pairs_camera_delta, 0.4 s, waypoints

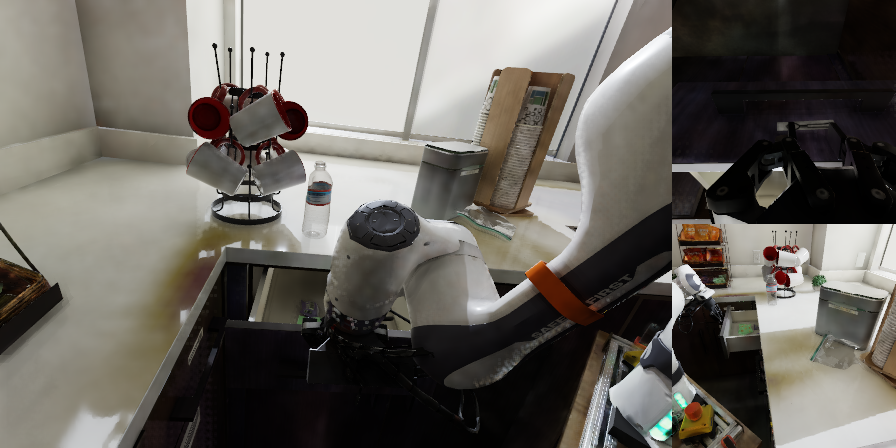R 3 223 580, -13 65 75, -99 -11 -8, 41. Camera 369, 12 -91 -41

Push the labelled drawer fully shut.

position x=-1 y=-52 z=+111 rotation rx=+0.6 ry=-0.7 rz=-1.0 grip=-1
